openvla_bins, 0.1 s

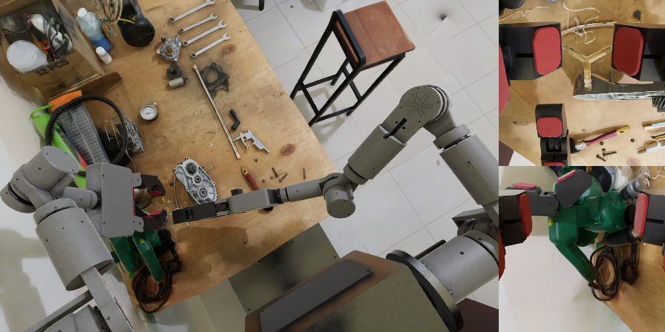R -186 155 876, -92 24 30, 33 11 94, 106. L -291 124 921, 23 16 96, -7 -98 18, 26. Camera 1056, 1 -18 -98

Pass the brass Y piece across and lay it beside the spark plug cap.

128 128 128 128 128 128 255 131 130 127 128 130 126 39
